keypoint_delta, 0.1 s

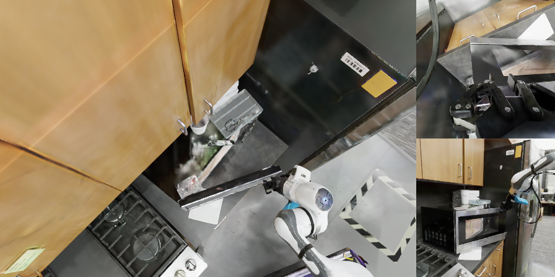R 251 1318 193, -32 90 30, -89 -18 -42, 36. Camera 1589, 0 96 28, 100 0 0

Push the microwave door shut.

R488502547493499501490491513
